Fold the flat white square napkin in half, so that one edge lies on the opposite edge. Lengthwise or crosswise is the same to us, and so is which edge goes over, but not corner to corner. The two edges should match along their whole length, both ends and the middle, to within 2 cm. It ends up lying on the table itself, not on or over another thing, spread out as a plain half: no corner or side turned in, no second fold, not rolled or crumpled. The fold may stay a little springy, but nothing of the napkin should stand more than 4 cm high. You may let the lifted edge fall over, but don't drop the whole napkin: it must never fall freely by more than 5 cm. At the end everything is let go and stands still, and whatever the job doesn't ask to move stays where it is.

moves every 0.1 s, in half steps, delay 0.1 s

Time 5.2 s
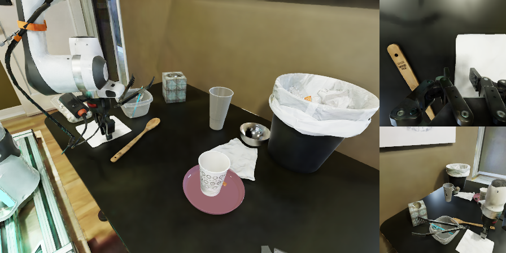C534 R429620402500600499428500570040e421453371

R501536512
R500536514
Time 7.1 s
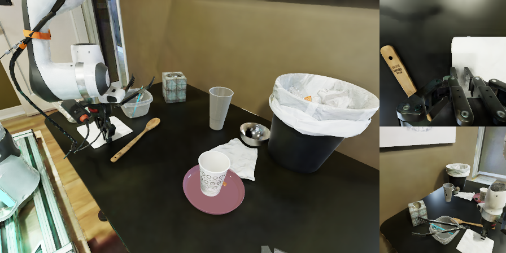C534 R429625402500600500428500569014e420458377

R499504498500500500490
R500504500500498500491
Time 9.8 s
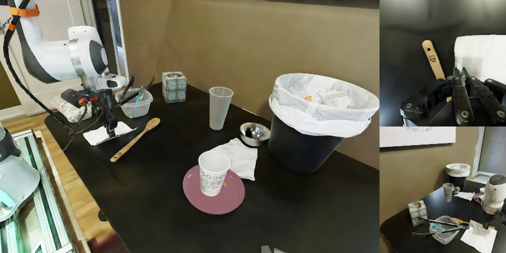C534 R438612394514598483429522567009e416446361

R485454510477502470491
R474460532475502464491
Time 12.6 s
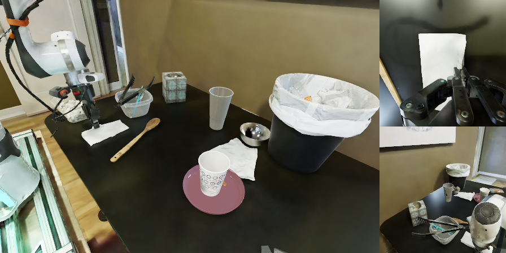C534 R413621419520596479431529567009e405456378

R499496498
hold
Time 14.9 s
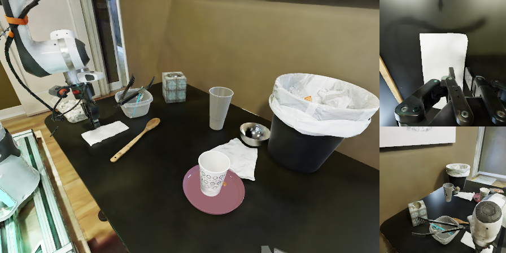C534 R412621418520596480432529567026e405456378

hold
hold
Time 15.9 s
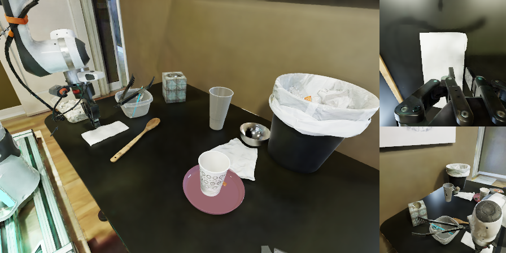C534 R413619419520596481432527568028e406454376

R522370468522498526540
R524352460525498526540
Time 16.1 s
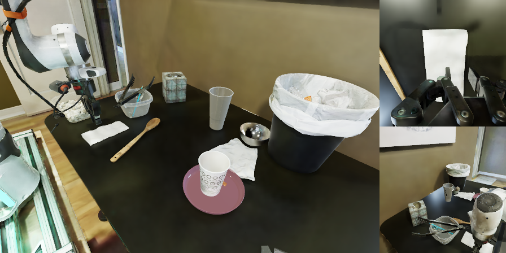C534 R415613419514598485431521569045e408450369

R521354457527498525540
R519364456525496522535
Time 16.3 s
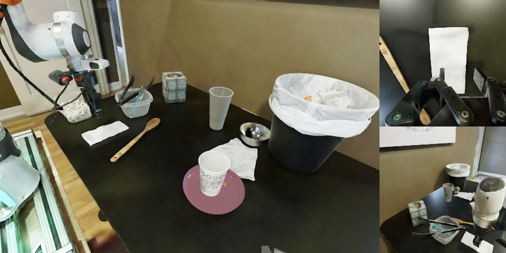C534 R417603418507599490430512571062e409443358

R512394461520496515526
R508422466517494510518
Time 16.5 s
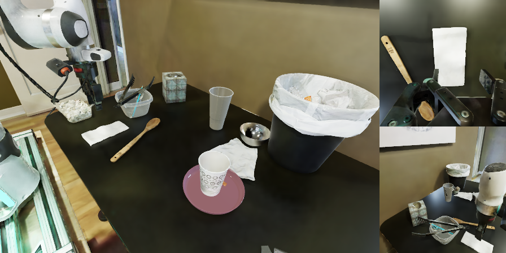C534 R418594416502600496430504571080e407439348

R504452471511496505509
R502474474505496504500
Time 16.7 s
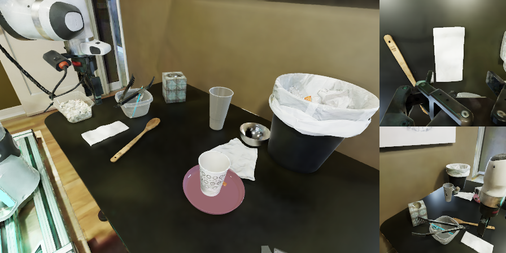C534 R418590415500600499430501571089e405437342

R502486482
R502492484
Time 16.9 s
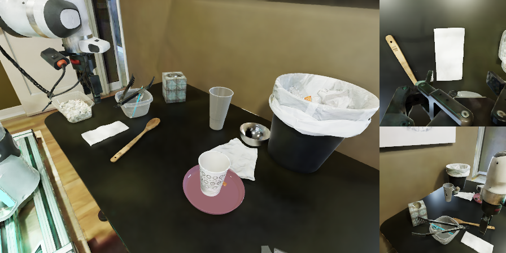C534 R418589414500600500429500571089e405437339

R502494489
R502494489
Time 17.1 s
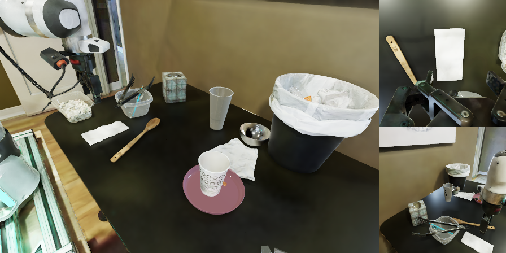C534 R418589414500600500429500571089e405437339

R503492491
R503492493
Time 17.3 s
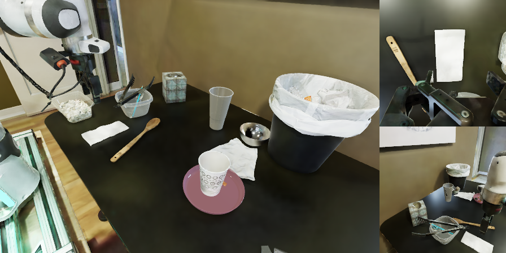C534 R418589413499600500429500570089e404436338

R502494496
hold
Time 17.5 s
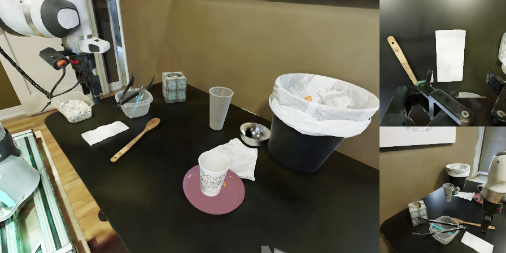C534 R418588413499600500429499570089e404436337

hold
hold
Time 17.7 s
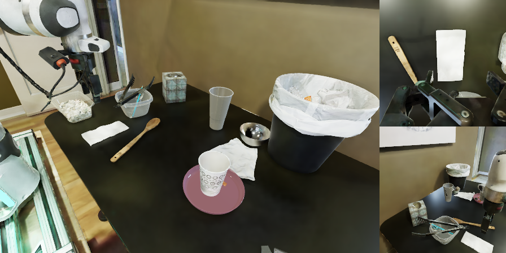C534 R418588413499600500428499570089e404436337

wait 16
R501500504
R501500504
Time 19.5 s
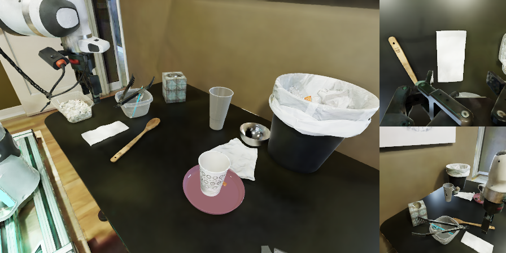C534 R418588413499600500428499570089e404436337

hold
hold
hold
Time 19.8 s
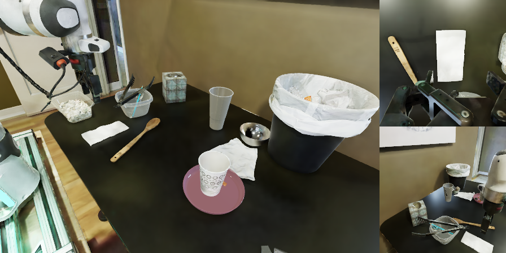C534 R418588413499600500428499570089e404436337

hold
hold
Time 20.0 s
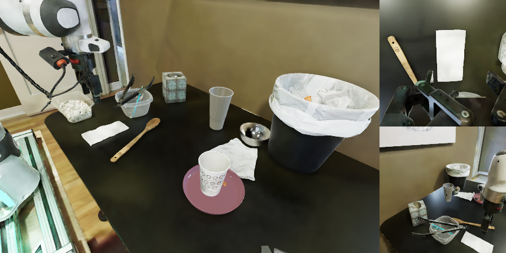C534 R418588413499600500428499570089e404436337

hold
hold
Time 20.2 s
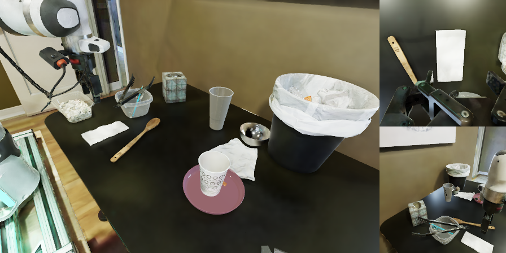C534 R418588413499600500428499570089e404436337

hold
hold
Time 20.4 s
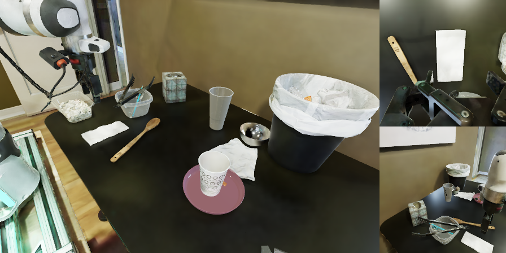C534 R418588413499600500428499570089e404436337

done
